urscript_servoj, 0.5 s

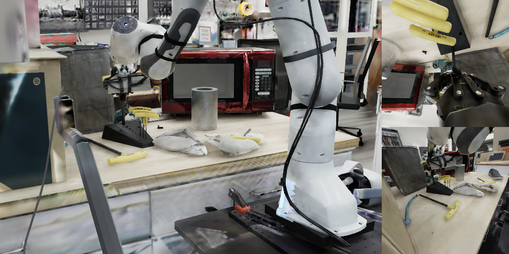R joints 46 20 -23 -115 -57 157 87, 666 252 147, 65 -18 -74, 24 97 -2, 11. Camera -737 744 415, 85 -47 -25, -48 -88 0
servoj([0.7947, 0.3522, -0.4055, -2.0008, -0.9869, 2.7465, 1.5131])
rq_move(224)

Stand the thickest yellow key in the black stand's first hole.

servoj([0.7965, 0.3952, -0.4117, -1.9793, -0.9996, 2.7597, 1.5381])
rq_move(255)
